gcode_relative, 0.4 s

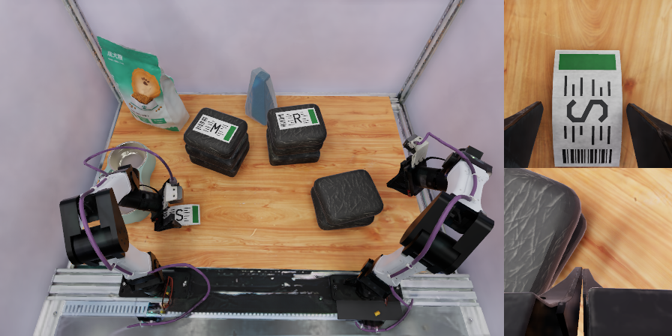R 281 -395 128, 53 56 -63, 60 -78 -19, 0. L 217 261 35, 10 -76 -64, -99 -13 1, 84. Camera -156 6 947, 51 2 -86, 2 -100 -1

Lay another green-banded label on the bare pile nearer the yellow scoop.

T2 G91 G1 X-0.2 Y-0.3 Z-0.3 A0.0 B0.0 C0.0 S84.7
